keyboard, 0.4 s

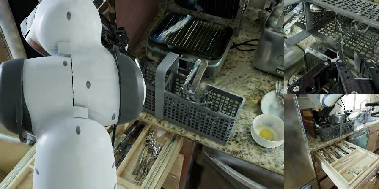R -58 675 802, 62 78 6, -75 57 33, 25. Camera 871, 0 74 68, 100 0 0

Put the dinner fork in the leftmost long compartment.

> d27 f31 w2 q1
